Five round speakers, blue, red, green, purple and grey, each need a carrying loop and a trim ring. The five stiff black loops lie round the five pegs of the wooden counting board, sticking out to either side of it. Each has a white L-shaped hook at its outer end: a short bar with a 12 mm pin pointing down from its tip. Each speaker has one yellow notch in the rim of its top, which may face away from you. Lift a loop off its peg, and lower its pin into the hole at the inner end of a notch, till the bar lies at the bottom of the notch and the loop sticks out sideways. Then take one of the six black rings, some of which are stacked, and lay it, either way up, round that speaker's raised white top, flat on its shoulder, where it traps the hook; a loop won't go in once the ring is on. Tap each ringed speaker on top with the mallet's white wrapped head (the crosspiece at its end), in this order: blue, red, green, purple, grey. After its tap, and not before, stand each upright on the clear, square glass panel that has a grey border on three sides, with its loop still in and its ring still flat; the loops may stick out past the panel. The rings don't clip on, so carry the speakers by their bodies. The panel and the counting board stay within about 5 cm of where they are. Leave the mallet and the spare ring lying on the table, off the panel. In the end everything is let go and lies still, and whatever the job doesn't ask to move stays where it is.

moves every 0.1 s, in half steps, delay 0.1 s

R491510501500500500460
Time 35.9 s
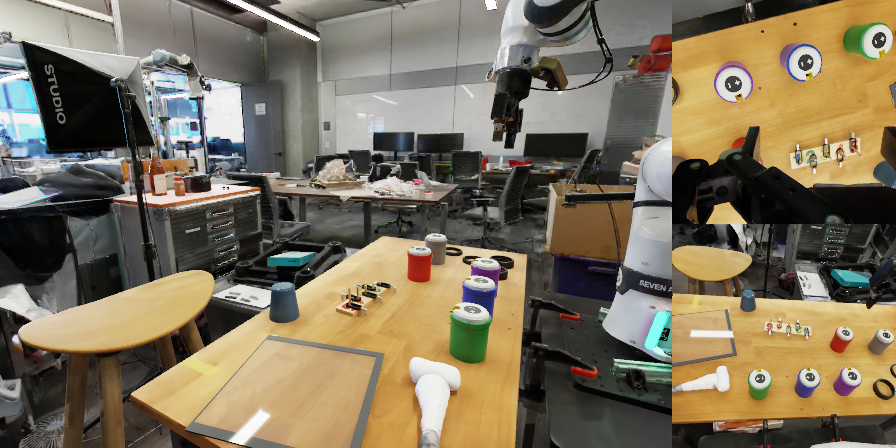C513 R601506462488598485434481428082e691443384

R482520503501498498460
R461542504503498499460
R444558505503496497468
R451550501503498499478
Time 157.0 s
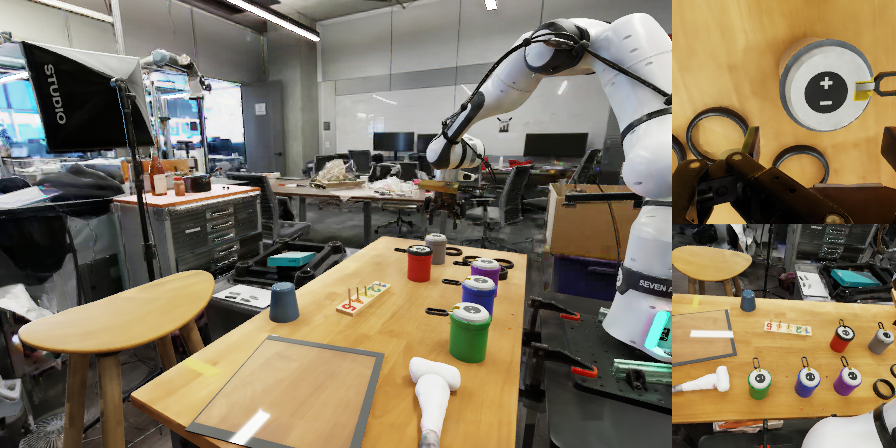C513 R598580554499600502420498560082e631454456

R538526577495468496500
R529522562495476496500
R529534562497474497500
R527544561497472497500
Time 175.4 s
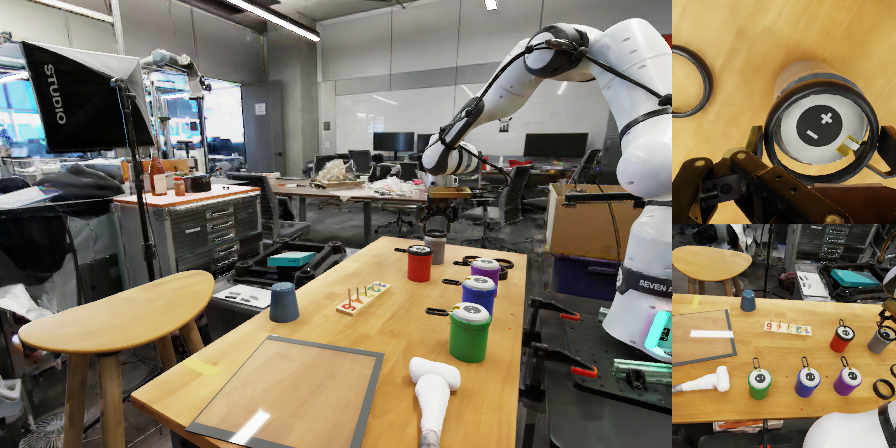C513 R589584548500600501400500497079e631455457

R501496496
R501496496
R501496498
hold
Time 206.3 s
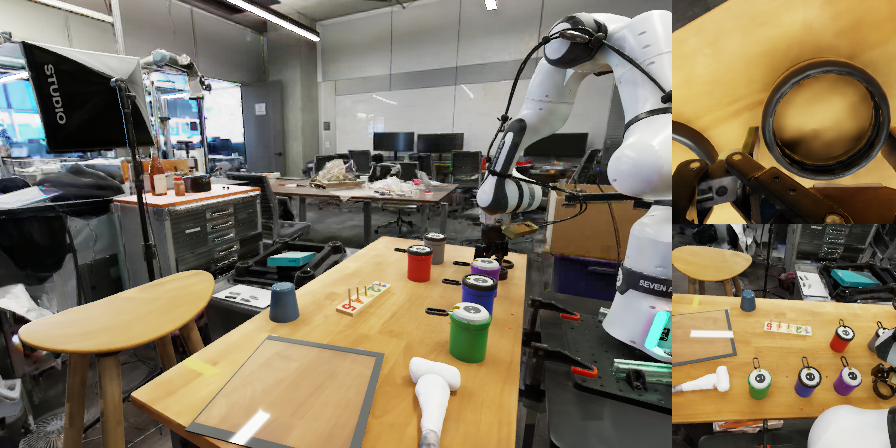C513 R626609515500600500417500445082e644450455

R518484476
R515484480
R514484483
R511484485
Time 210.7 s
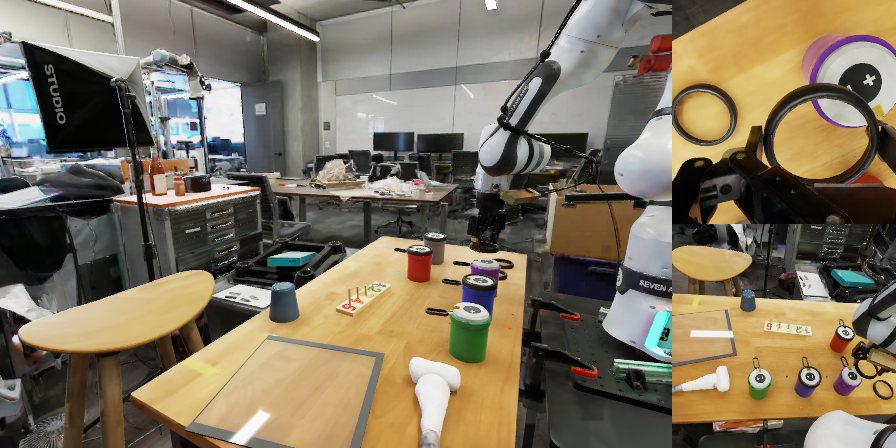C513 R607579487499600500418499443079e647432414

R498496441
R504494453
R507498464
R509502471
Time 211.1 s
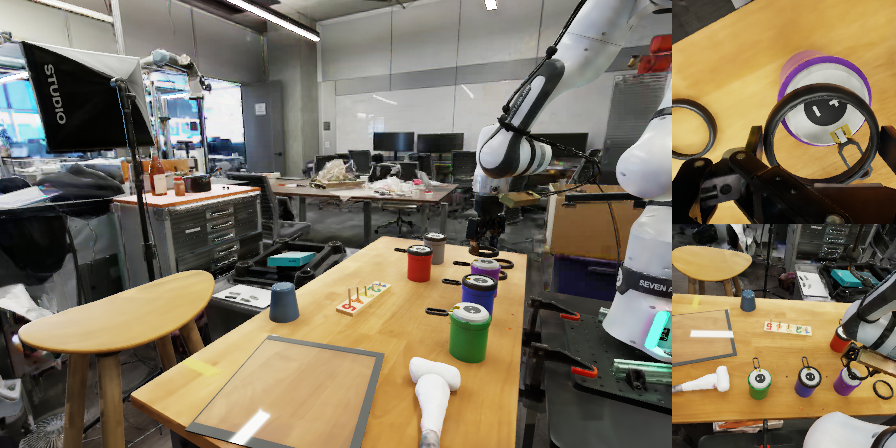C513 R605580482499600499418499443079e647432412

R508506473
R508508475
R507512477
R509514480
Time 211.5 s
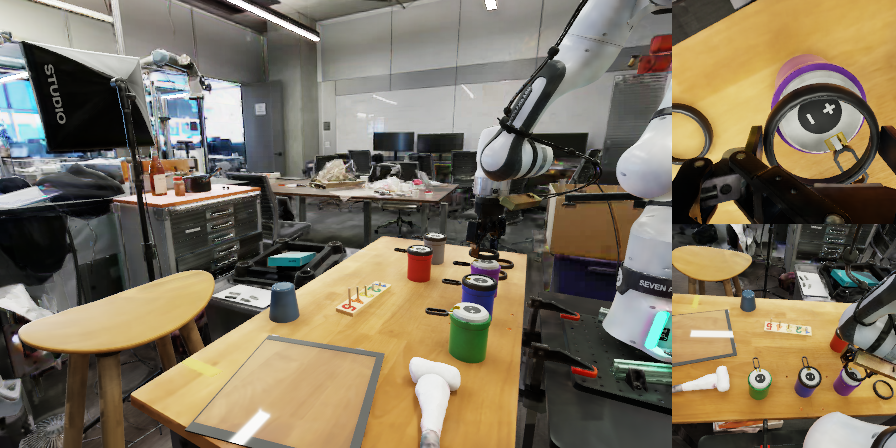C513 R604582480499600500418499443079e646432413

R509516480
R510510482
R509506484
R511500485
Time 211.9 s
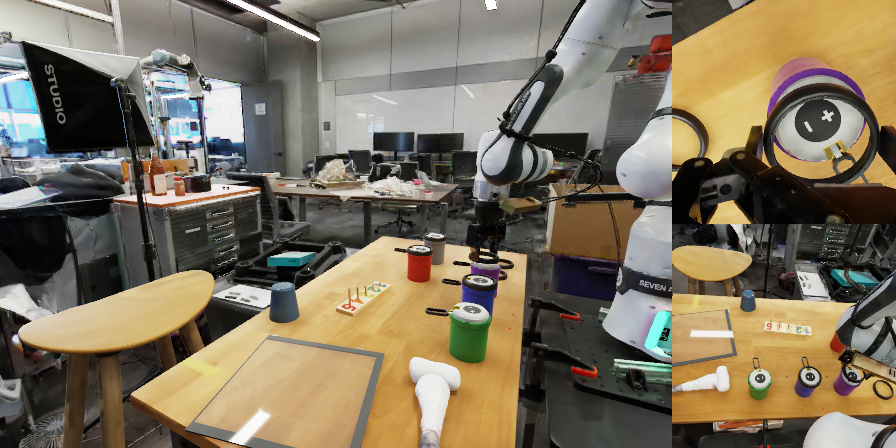C513 R604584480499600500418499443079e646432414

R511498487
R511496487
R511496487
R511494487
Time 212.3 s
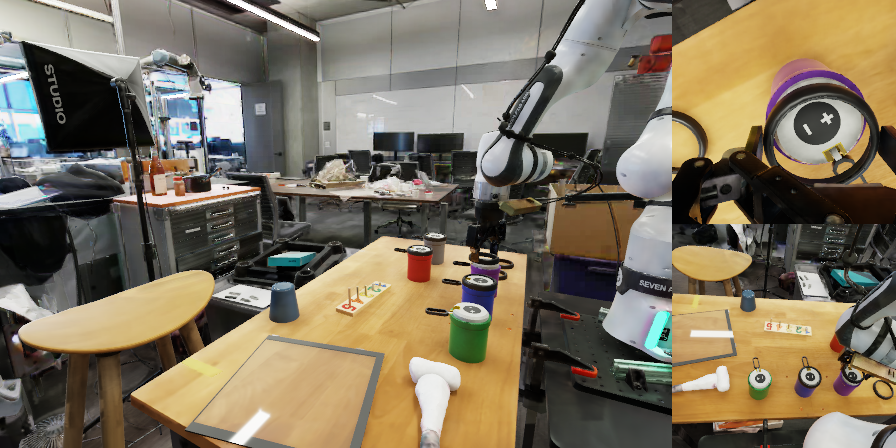C513 R604584479499600499417499444079e645432414

R511494491
R511492497
R510492501
R507494504
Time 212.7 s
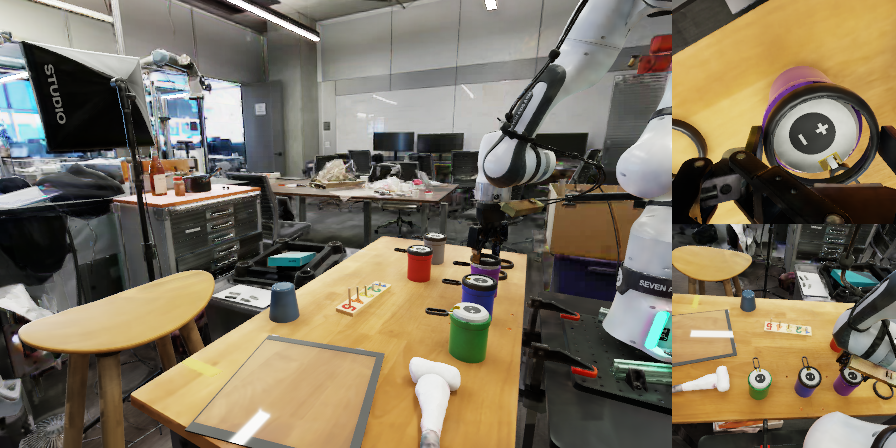C513 R605584478500600500417500445079e646432413

R503496503
hold
hold
hold
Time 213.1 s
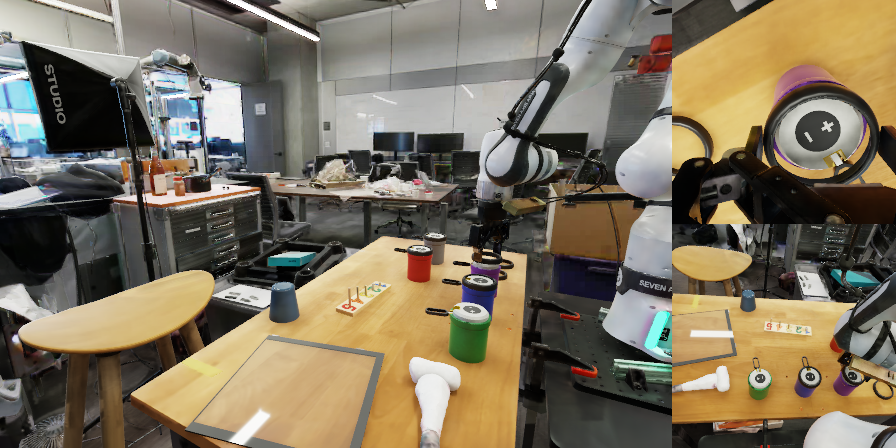C513 R606583478500600501417501445079e646432412

hold
R498504499
R498506499
R498510499
R497514501
R497518501
R497520501
R497522503
R494522505
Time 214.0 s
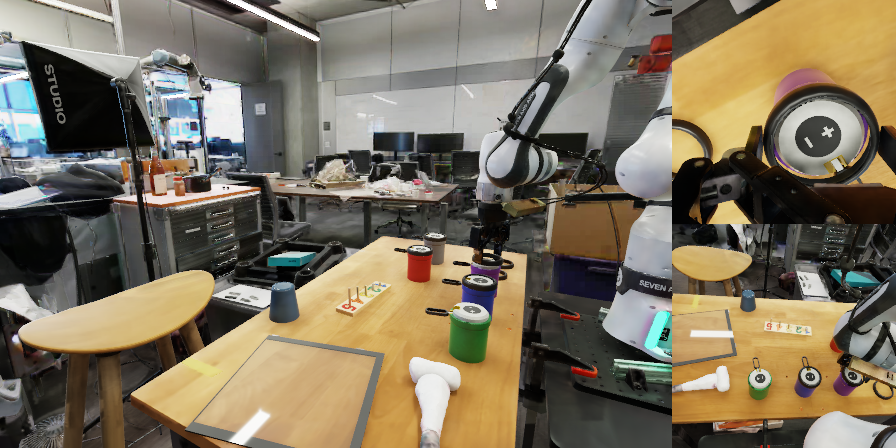C513 R606585477501600500417501445079e646432413

R494518505
R494516505
R494512505
R494512505
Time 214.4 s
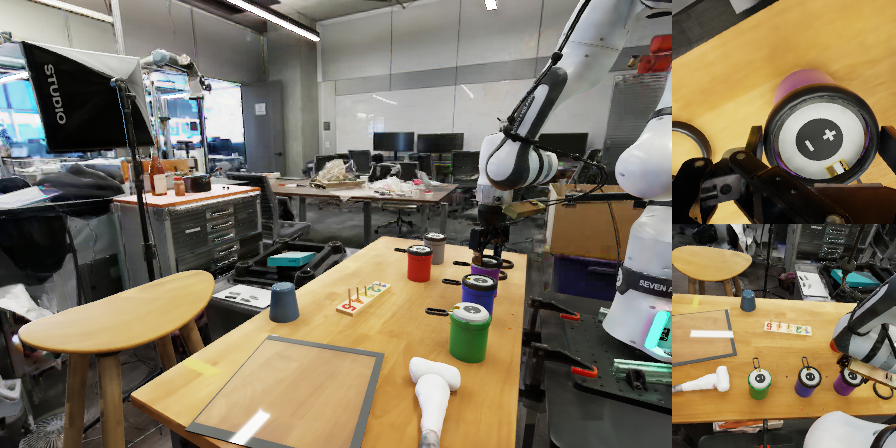C513 R606585478501600501417501445079e645432414

R494512505
R494512505
R497510503
R497508503
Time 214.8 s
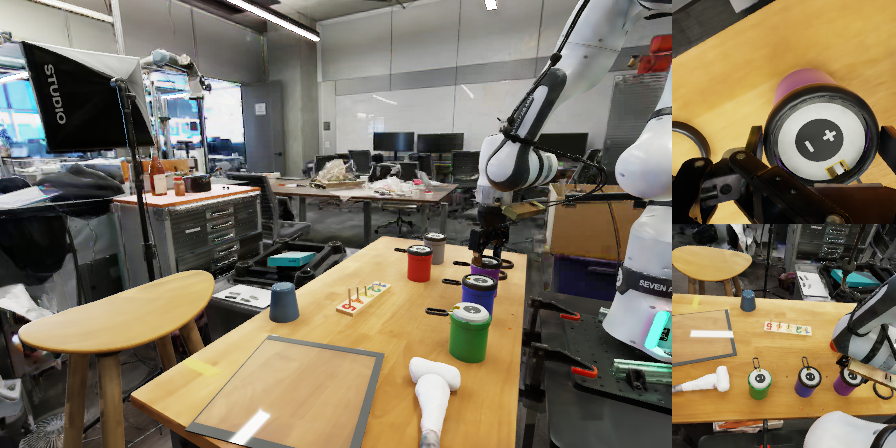C513 R606586478500600501417501445079e645433415

R497504503
R497500503
R497498503
hold
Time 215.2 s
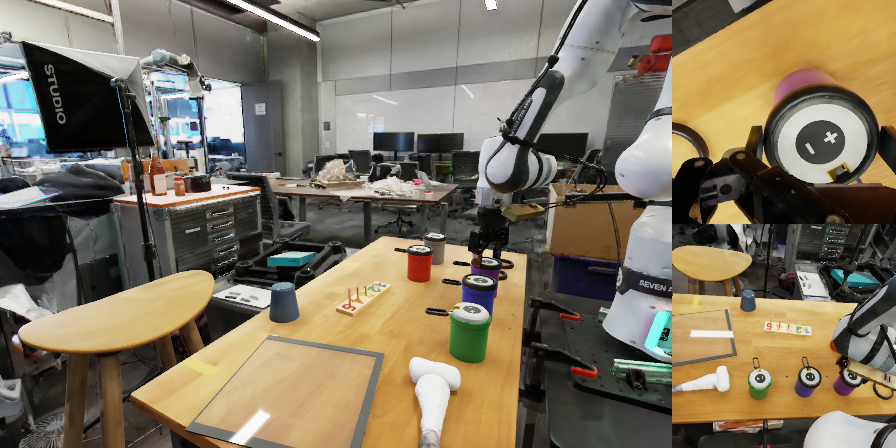C513 R605587478500600501417500445079e644433417

hold
hold
hold
hold
hold
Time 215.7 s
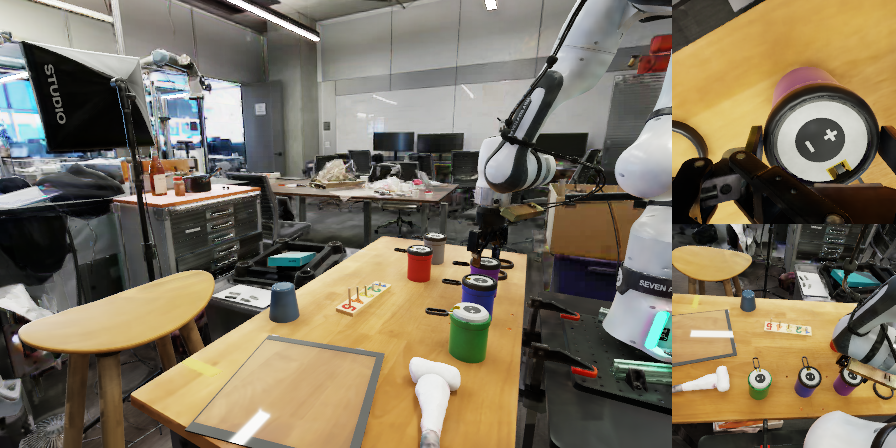C513 R605587478500600501417500445079e644433417

hold
hold
R503498499500500500514
hold
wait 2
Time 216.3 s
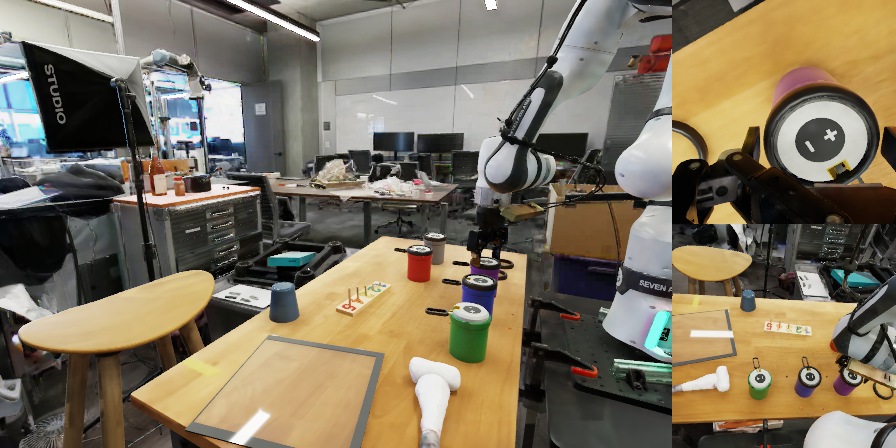C513 R605587478500600501417500445082e644433417

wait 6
R503492499
R503484499
R503474503
R503464505
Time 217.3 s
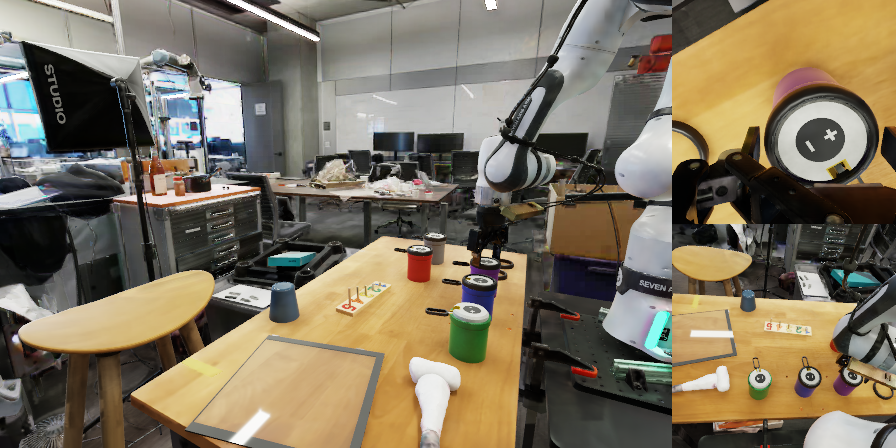C513 R606585478501600500417501445082e645433415

R511458526
R518456548
R528468572
R534482586
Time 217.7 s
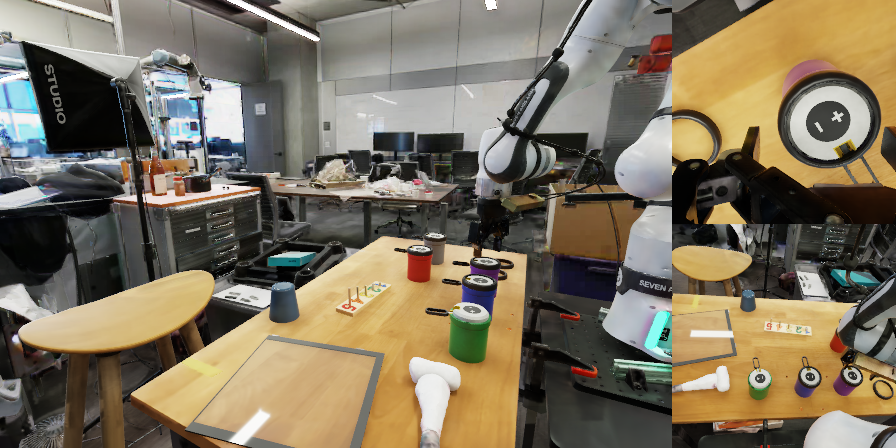C513 R608579485500600502416501446082e647432413

R535494587
R535512589
R532528592496498501500
R531538594
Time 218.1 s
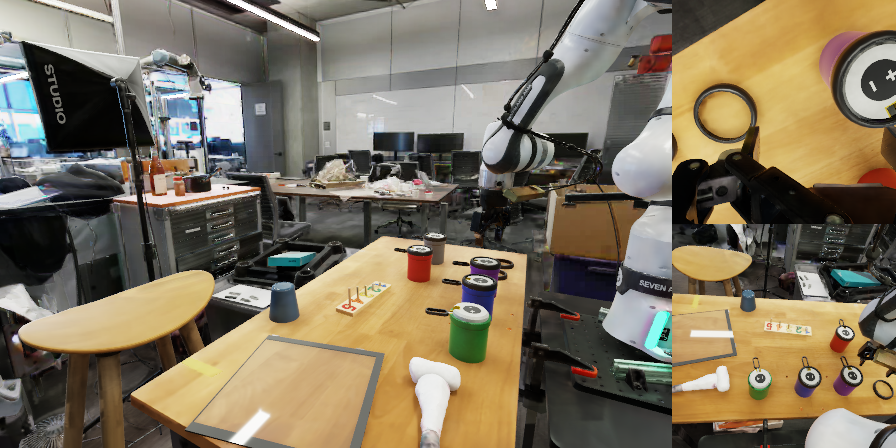C513 R614577497499600502416501446082e648433418

R529558589
R526574584
R523586581496498499500
R519594579
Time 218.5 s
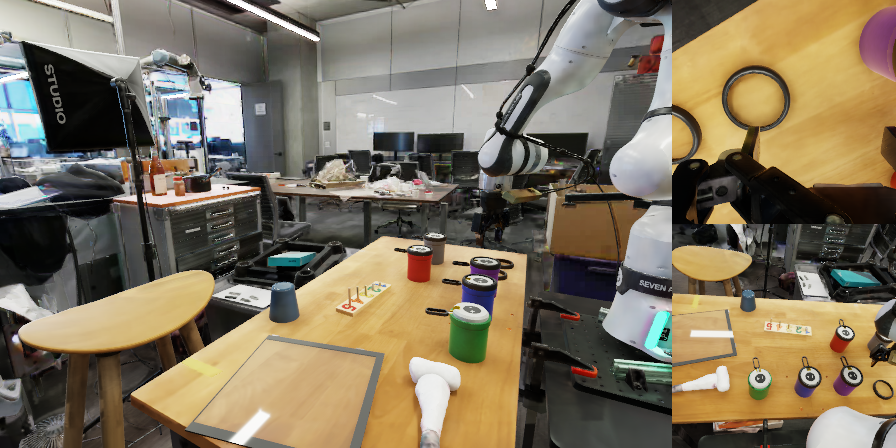C513 R619584507500600500415500447082e646436430

R519600579
R516590568
R514586561
R511578552502498501500
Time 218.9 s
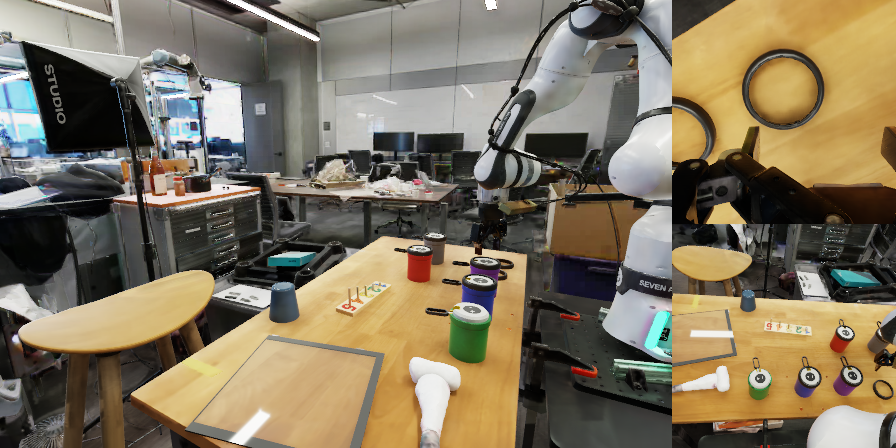C513 R621593514500600499415499447082e645441442

R508572547
R506566535
R504560528
R503554522
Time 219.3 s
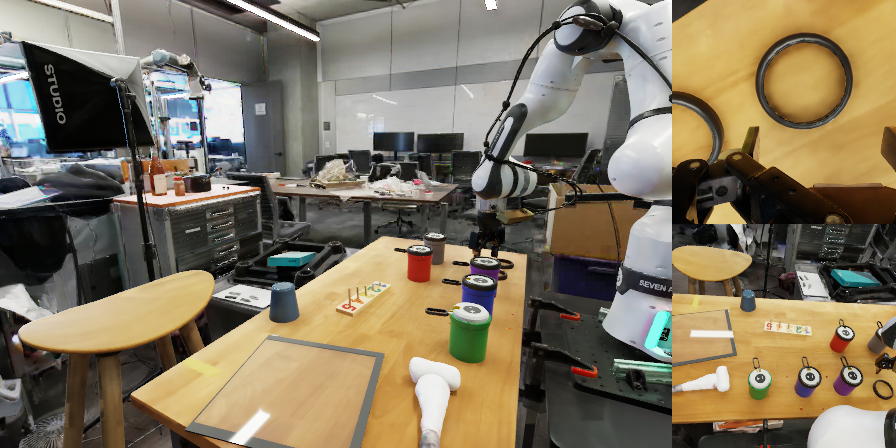C513 R622600518500600499415499448082e644446450

R502546520
R503542516
R504542514
R503536511
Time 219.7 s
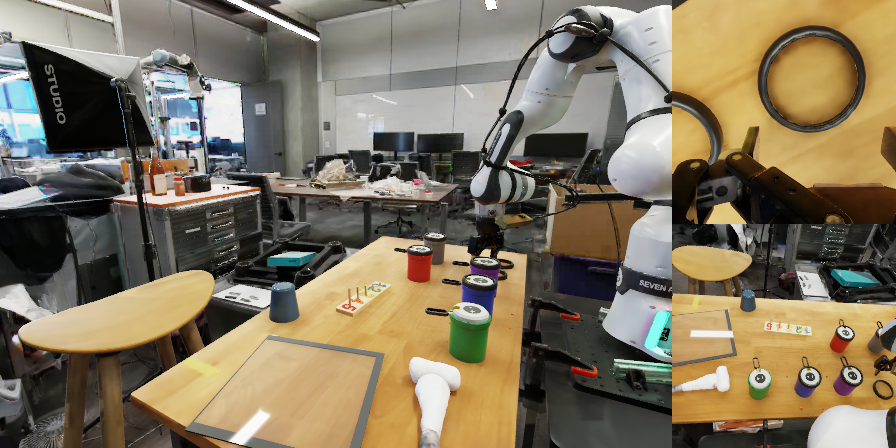C513 R622604520500600499415499448082e643448453

R503536511
R503536511
R503534511
R503530511
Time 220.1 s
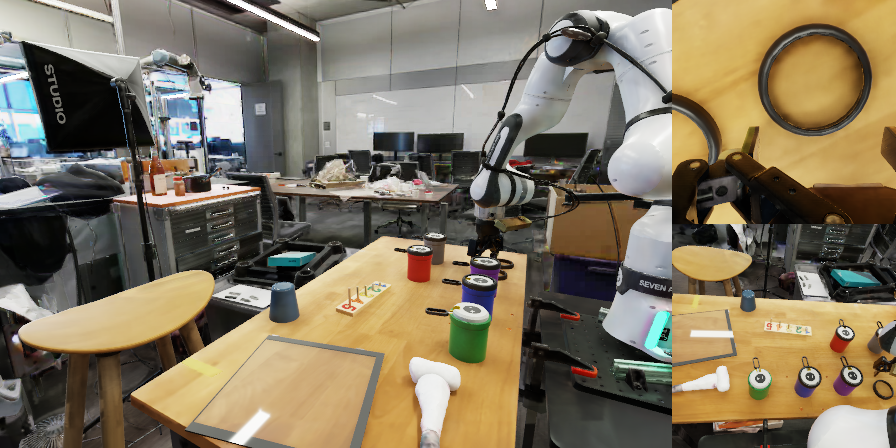C513 R623606520500600498415499448082e643449455

R503526509
R503524509
R503522509
R503522509
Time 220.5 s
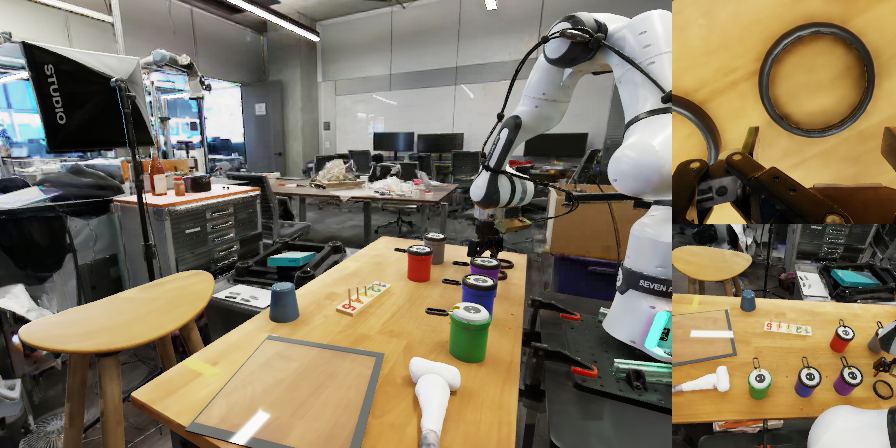C513 R623606520500600499415499448082e643450456

R502520507
R501516504
R499508502
hold
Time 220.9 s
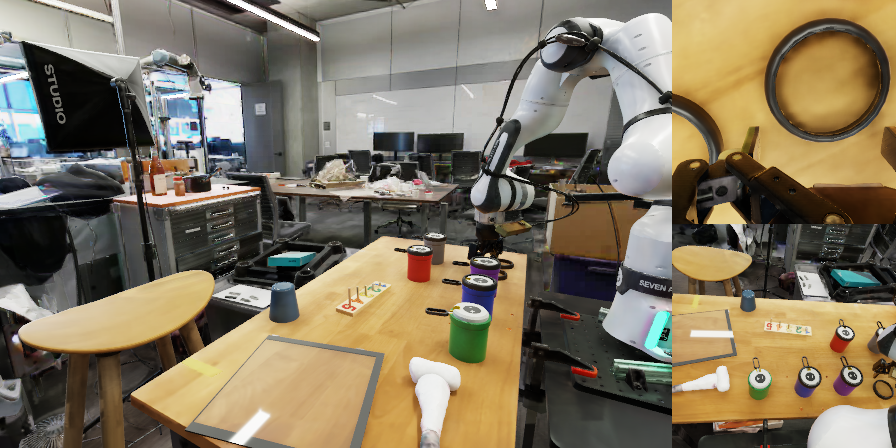C513 R623609521500600500415500447082e643452457

R498496499
R498494499
R499494497
R499496497
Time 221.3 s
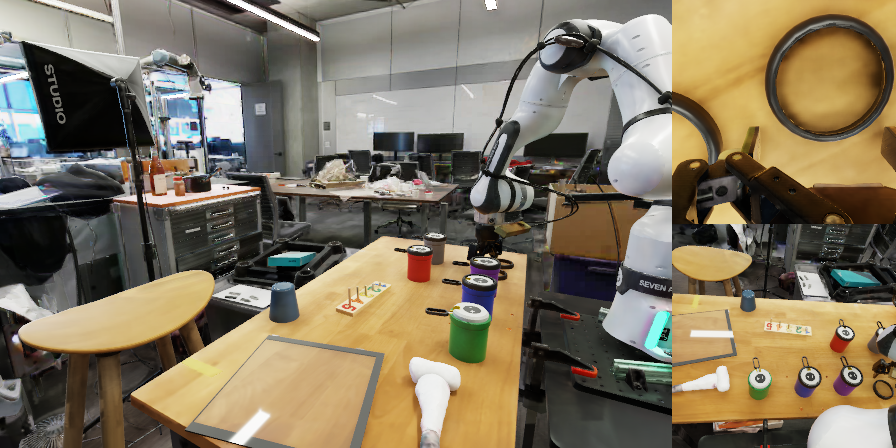C513 R623609521500600500416500446082e642452458

R499496497
R501496498
R501496498
R501496498
R501496498
R505498491
R509500484
R512502476
R515500471
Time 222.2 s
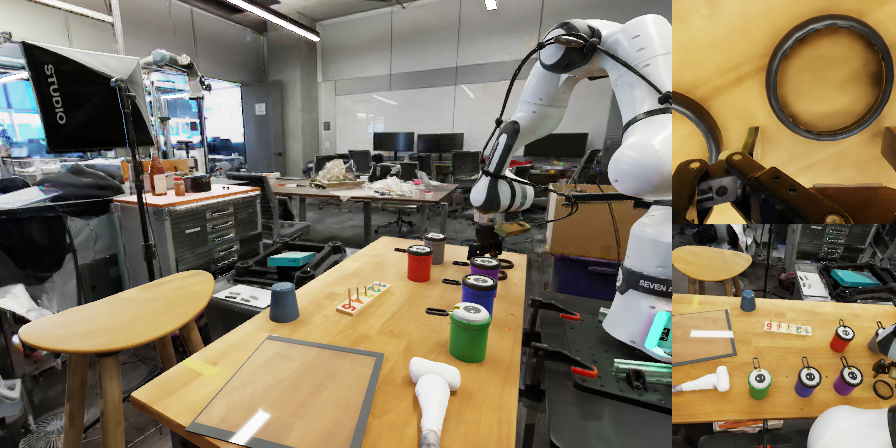C513 R623610521500600500416500446082e642452458

R515500471
R516498469
R515496471
R515496471
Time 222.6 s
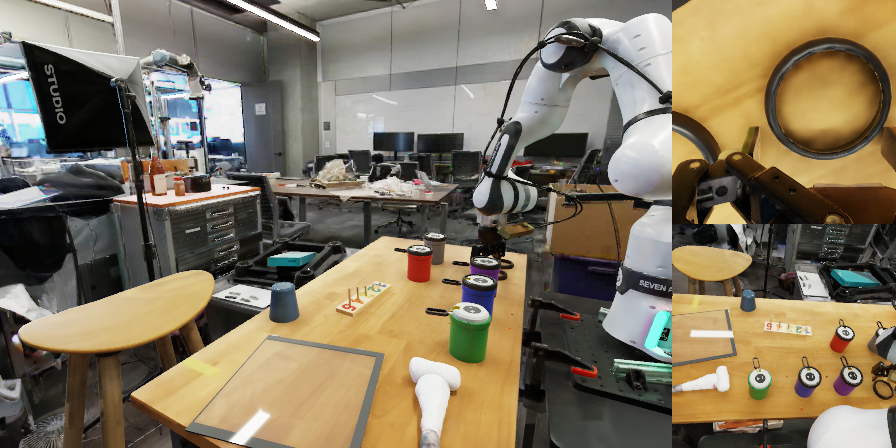C513 R625610518500600499415500447082e643451457

R517496474
R517496474
R513496479
R515496480
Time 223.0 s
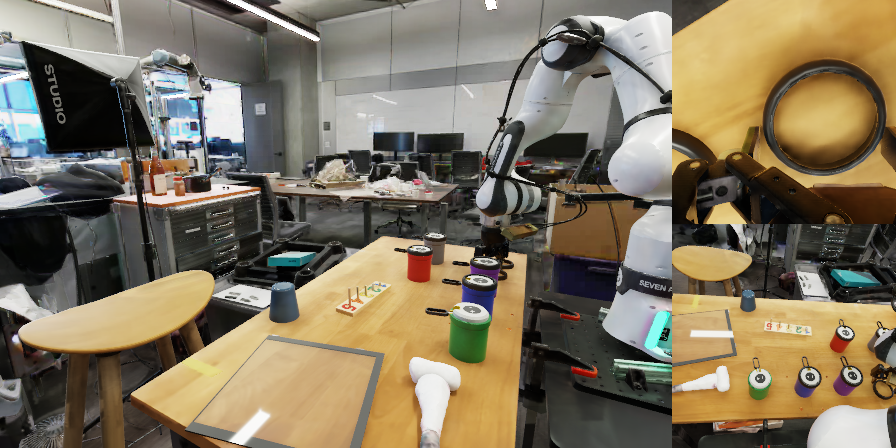C513 R626610515500600499415500447082e643450456

R515496478
R514496481
R511496485
R509494490
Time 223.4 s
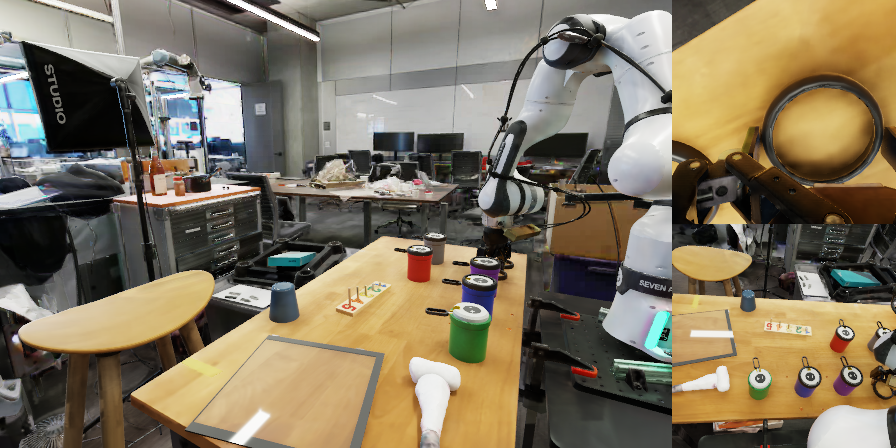C513 R627610514500600499415500447082e643450455

R507496492
R506496494
R502498494
R499498496
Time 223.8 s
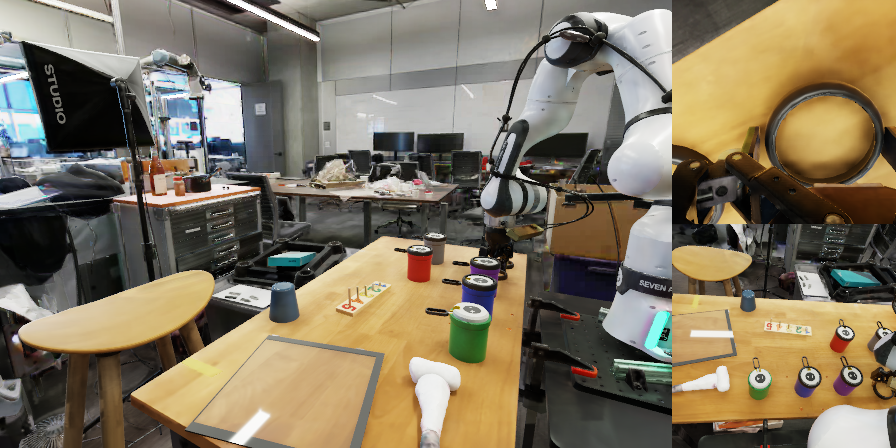C513 R629610513500600500415500447082e644449455

R497500497
R496500501
R496500501
hold
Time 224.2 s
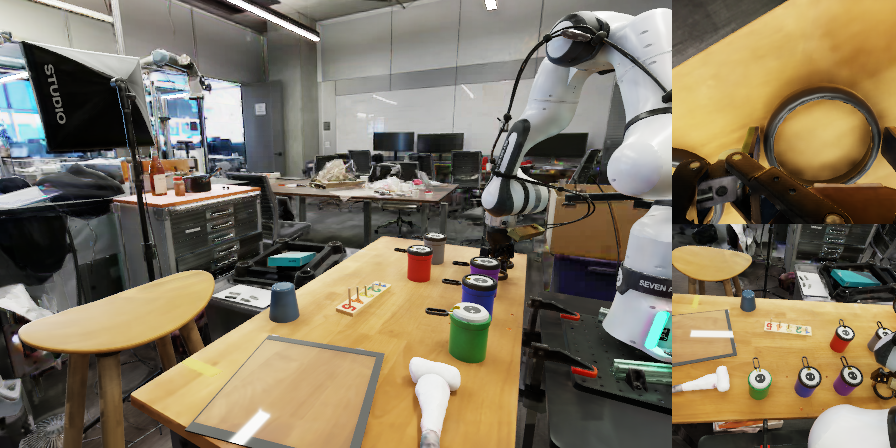C513 R628609512500600500416500446082e644449455

hold
hold
hold
R499500502500502500460
R499500502500502500460
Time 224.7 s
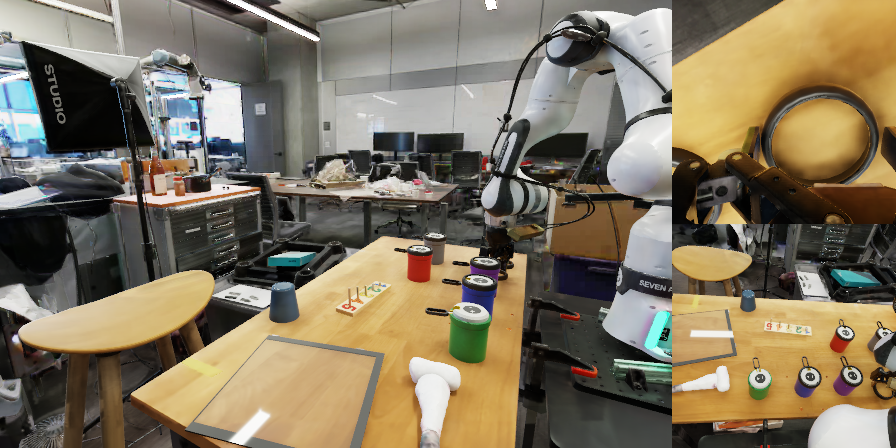C513 R628609513500600500415500447079e644449454

R497502501500500500460
R495502494498500499460
R497502495498500499460
R497502495
